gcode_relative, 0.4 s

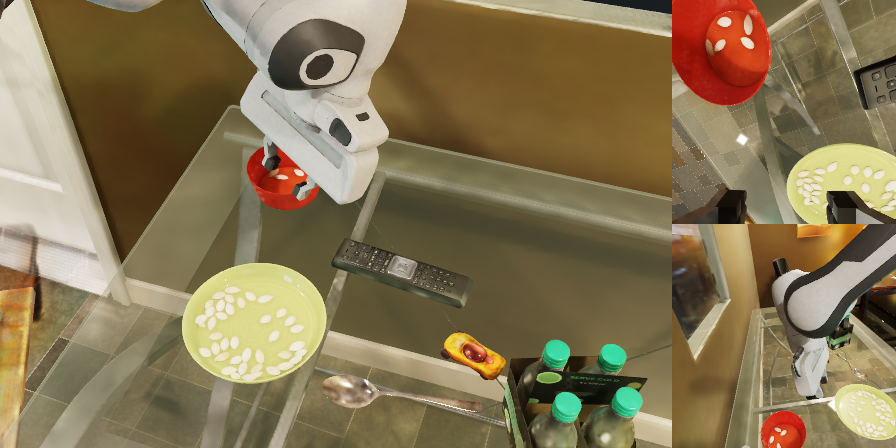R 491 274 147, -41 -4 -91, 53 -82 -20, 45. Camera 423 -406 801, 13 66 -74, 98 -19 0

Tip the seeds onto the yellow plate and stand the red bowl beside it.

G91 G1 X39.8 Y64.9 Z-52.6 A-1.1 B5.7 C7.3 S38.9
